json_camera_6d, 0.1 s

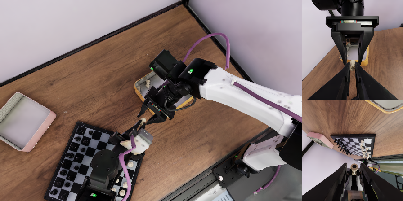R -20 55 612, -61 59 53, 75 65 14, 30. L -32 75 594, 47 -68 56, 76 64 14, 10. Camera 750, 2 -34 -94
{"right": {"position": [-0.020, 0.055, 0.612], "rotation": [0.258, -0.479, 0.839, 0.749, 0.648, 0.140], "gripper": 0.030}, "left": {"position": [-0.032, 0.075, 0.594], "rotation": [0.455, -0.359, -0.815, 0.756, 0.640, 0.141], "gripper": 0.010}}

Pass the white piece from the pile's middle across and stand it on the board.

{"right": {"position": [-0.008, 0.044, 0.603], "rotation": [0.253, -0.489, 0.835, 0.755, 0.639, 0.145], "gripper": 0.031}, "left": {"position": [-0.038, 0.082, 0.591], "rotation": [0.481, -0.365, -0.797, 0.734, 0.665, 0.139], "gripper": 0.005}}
